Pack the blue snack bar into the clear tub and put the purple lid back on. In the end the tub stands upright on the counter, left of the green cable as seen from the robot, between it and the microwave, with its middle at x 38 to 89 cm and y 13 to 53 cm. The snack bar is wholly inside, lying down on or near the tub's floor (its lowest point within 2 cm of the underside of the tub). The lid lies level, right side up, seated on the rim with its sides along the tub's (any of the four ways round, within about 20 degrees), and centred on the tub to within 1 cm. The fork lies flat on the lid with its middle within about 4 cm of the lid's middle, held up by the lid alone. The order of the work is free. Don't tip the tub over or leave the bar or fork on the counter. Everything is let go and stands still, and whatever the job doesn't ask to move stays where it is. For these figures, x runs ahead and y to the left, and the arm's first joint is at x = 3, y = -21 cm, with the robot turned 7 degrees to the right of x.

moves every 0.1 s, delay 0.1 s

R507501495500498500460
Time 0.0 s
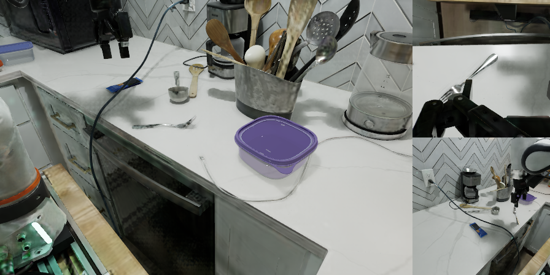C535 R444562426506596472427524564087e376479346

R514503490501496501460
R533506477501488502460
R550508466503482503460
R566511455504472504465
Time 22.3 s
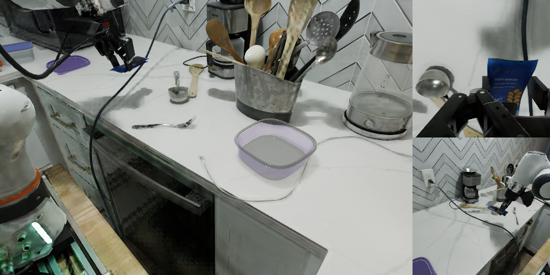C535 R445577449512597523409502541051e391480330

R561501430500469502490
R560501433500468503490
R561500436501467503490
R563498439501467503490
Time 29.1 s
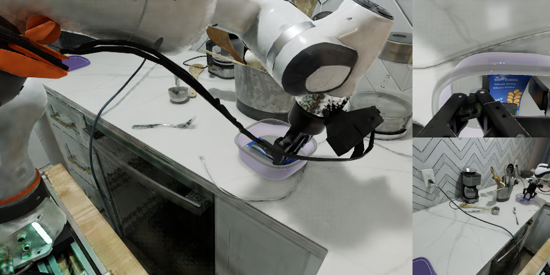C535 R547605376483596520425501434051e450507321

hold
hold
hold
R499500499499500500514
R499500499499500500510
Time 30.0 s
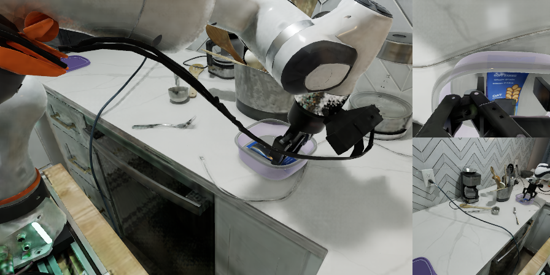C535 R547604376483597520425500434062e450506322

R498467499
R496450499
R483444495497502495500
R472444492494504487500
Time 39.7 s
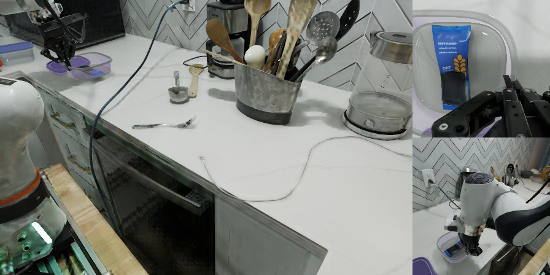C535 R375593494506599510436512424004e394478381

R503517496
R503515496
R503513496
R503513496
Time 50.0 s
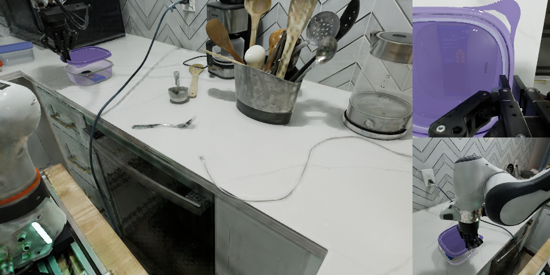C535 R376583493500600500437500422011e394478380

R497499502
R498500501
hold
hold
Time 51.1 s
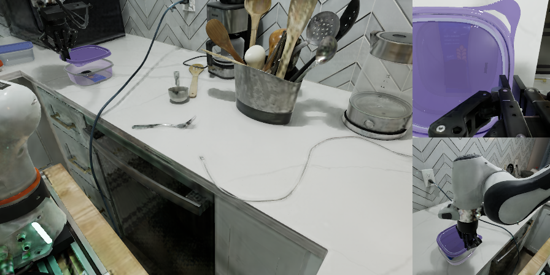C535 R375583494499600500438500422011e394478381

hold
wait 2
R501508499
R501516498
R501521498501500500490
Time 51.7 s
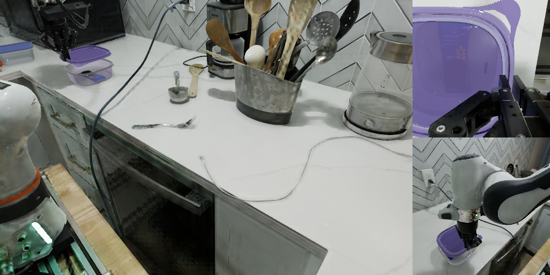C535 R375584493499600499438499422011e395479382

R502523499
R502523500
R502521500503499499490
R502515501504499499490
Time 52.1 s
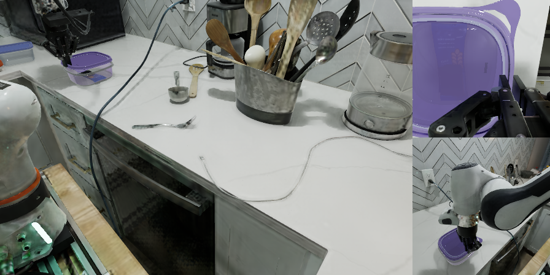C535 R375589493498600497438497422011e395479384

R503510501504499499490
R503505501504499499490
R503503500504499499490
R503503500504499499490
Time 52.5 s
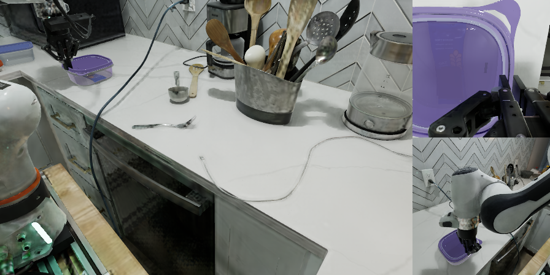C535 R375591493498600498438497422011e395480385

R503503500504499499490
R503503499503499498490
R504501498
R503500497
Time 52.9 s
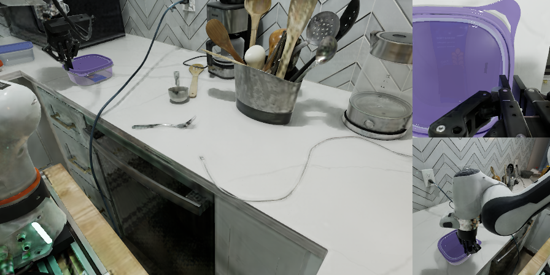C535 R375592494499600500438500421011e395480384

R502499497
R501498498
R501498499
R500498500
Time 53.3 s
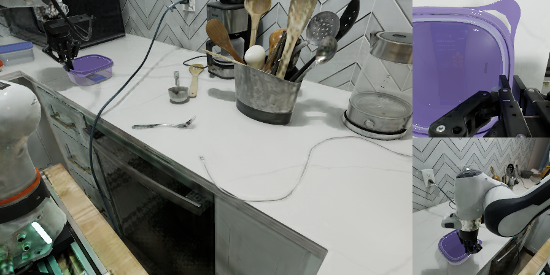C535 R376592493500600501439500421011e395479384

hold
hold
hold
hold
R500500501500501500519
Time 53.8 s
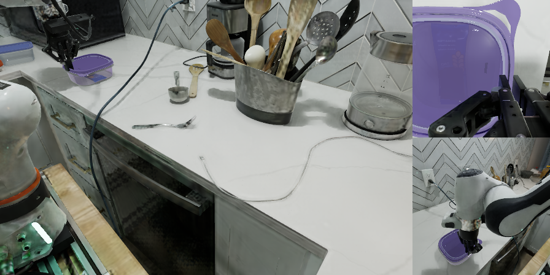C535 R376592493500600501439501421011e395479383

R501500501500501500519
R501500500500501500518
R501500500500501500510
R500491500
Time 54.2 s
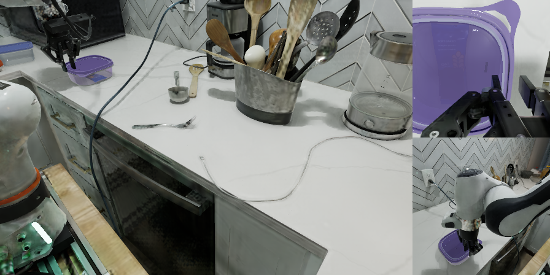C535 R376592493500600501439501421030e395479383

R500483500
R504467496499505501500
R509453490499509501500
R524457474498518501500
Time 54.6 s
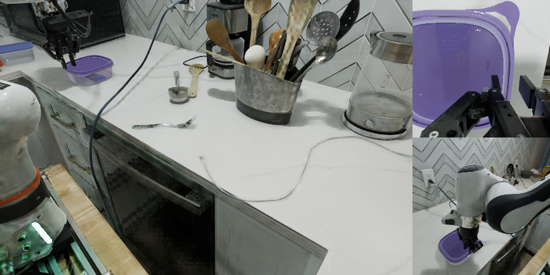C535 R377586493501600503436503423030e394478379

R537466459498526502500
R547480447498535503500
R552492438498541503500
R550498437498544503500
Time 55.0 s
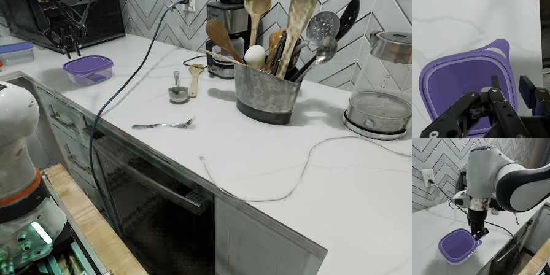C535 R391578484502600503416503446030e394476367

R546499438498545503500
R542499441499545504500
R539498444500545504500
R537497446500545504500
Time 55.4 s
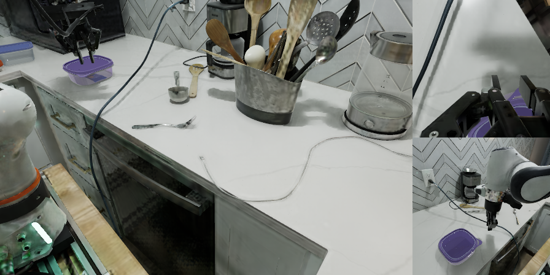C535 R408578468503600501401503490030e391476354

R536497448500545504500
R535497450500545504500
R534497451500545504500
R534497452500545504500
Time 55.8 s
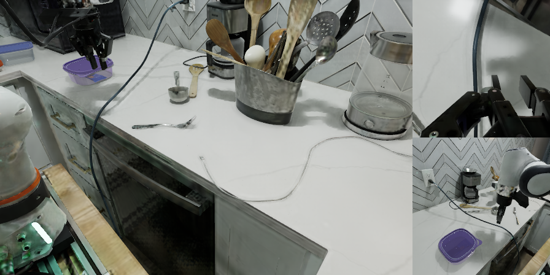C535 R422578455503600501407503536030e386477345

R534497452500545504500
R535497452501546504500
R536497452501546504500
R538497450501545504500
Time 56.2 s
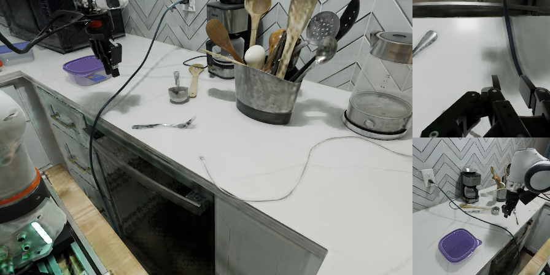C535 R436578441504600500433503574030e380479340

R540497449501545505500
R544498446501544504500
R548499443501543504500
R542512450500536504500
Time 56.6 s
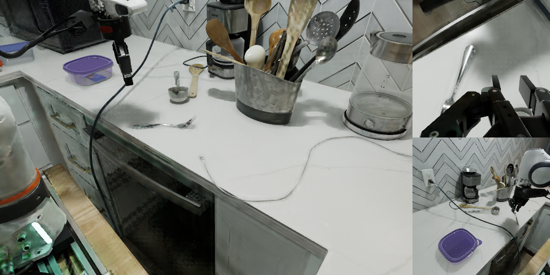C535 R452578426503600501473500596030e374481339

R535525457500530503500
R520531474500519503500
R511534489500510502500
R505524499500504502500
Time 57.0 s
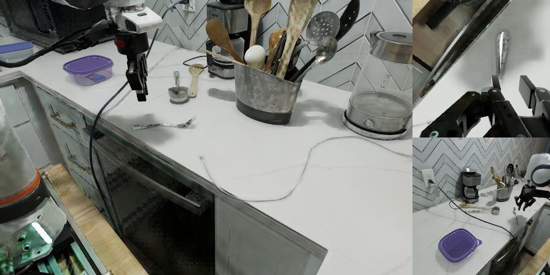C535 R461585415502600500498500600030e372481342

R503514503
R502506504
R502502504
R502501503
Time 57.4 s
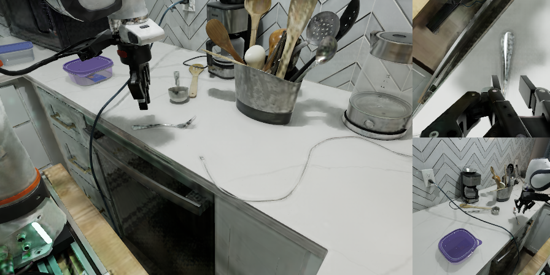C535 R461588415501600500500500600030e374480344

R502501503
R502501503
R501500504
R501499504
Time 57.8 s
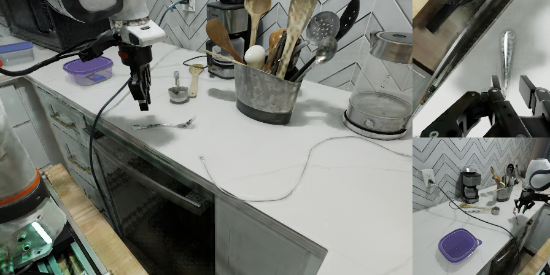C535 R461589415500600500500500600030e375479344

R501498503
R500498501
R500499500
hold
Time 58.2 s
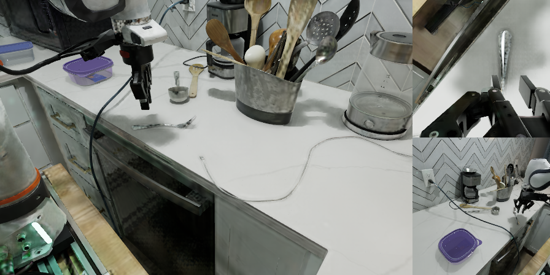C535 R462589416500600500499500600030e376479344

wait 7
R497509500
R496518501
R495534502
R495547503
R496546503
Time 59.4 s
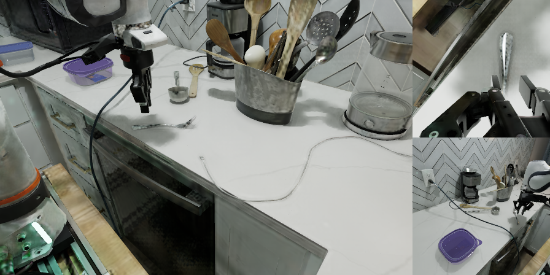C535 R461594416499600500499500600030e378478346

R497540503
R498530503
R499523503
R499515503
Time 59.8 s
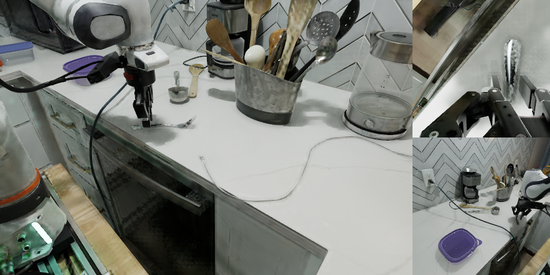C535 R461604416499600499499501600030e384477350

R499510502
R499506502
R498504502
R498503502
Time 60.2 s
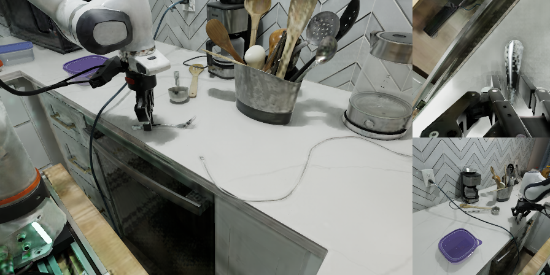C535 R461606416498600499499501600030e385476352

R498503502
R498503501
R498502500
hold
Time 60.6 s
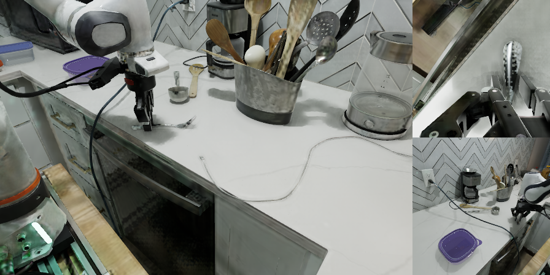C535 R460607417500600499499501600030e385476352

hold
hold
hold
R499500499500500500469
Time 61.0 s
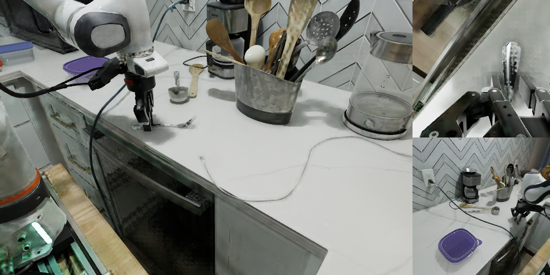C535 R460607417500600500500500600030e385476352

R499500499500499500469
R499500499500499500473
R499501499500499500483
R499501500500499500486
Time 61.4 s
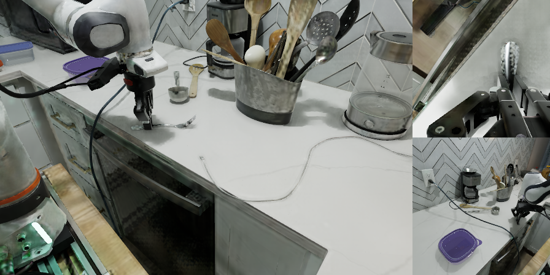C535 R460606416500600500500500600014e384476351

R499501499500499500486
R499492500500499501486
R499484500
R498464501
R497444502
R490428514
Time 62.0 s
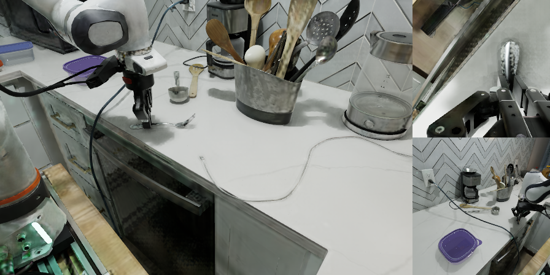C535 R460602416500600500499500600014e381477349

R481420526
R464434544500498500490
R451451558
R442471567
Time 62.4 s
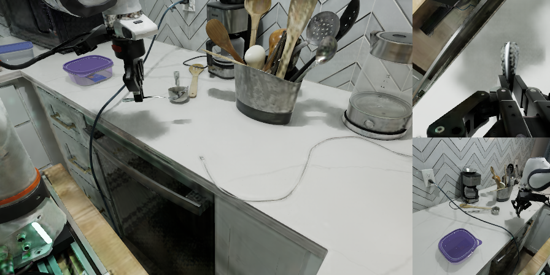C535 R452584426501600502497498600014e373480343

R439484571498499502490
R439490573497499502490
R441493575497499503490
R441495578497499503490
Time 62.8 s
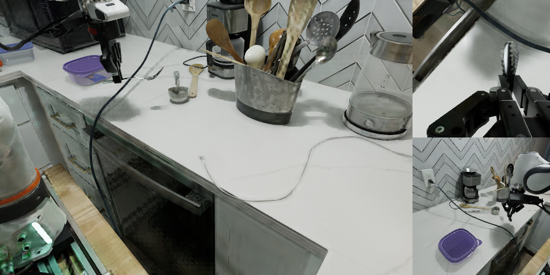C535 R433581445503600502493498600014e374480345

R442495581498499504490
R441496583498499504490
R441496585499500504490
R442497587499500504490
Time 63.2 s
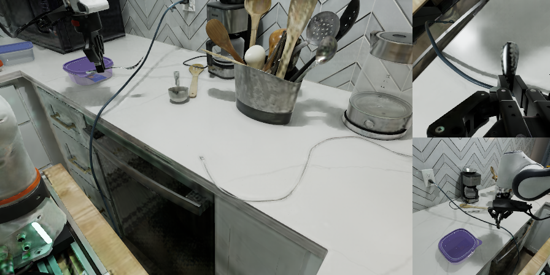C535 R414581465503600501491499600014e380477356

R443497587499499503490
R444497588
R444498589
R449499584498501503490
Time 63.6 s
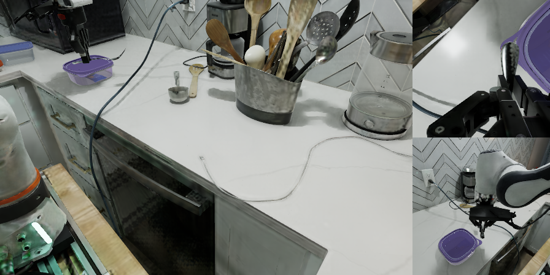C535 R395580486503600501488499599014e389477371

R454500578498501503490
R469507559497502503490
R483512543496503502490
R495510527496503501490
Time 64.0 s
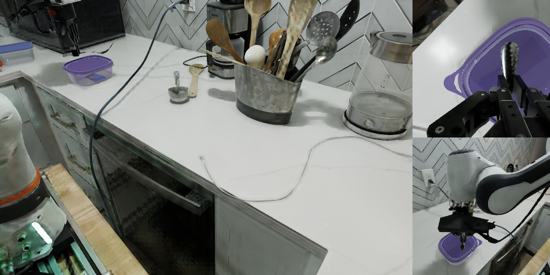C535 R381582503500600502486498599014e399480386

R502505517497503500490
R505498511497503499490
R507495508498503498490
R507494507498503497490
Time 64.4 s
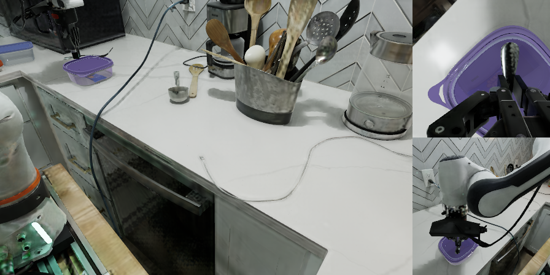C535 R380584505498600501487499599014e403483392

R507495506498503497490
R506496506498502498490
R504498505
R503500503
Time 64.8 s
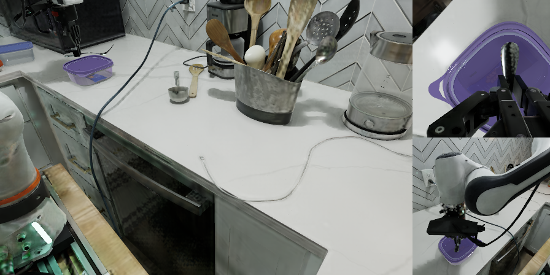C535 R381583506500600500489501599014e403483393

R502501502
hold
hold
hold
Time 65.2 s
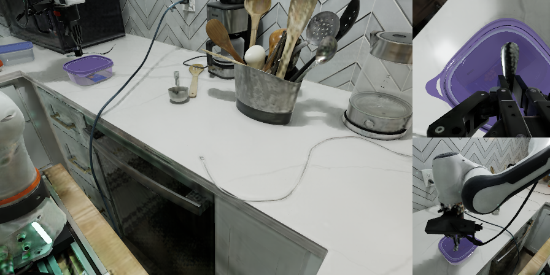C535 R381583507500600499489501599014e404484395

R500499498
R500499498
R501499498
R501499498
R501499498
R501499498
R500504498
R499510497
R499514496
R499518497
R499519499
R498520502
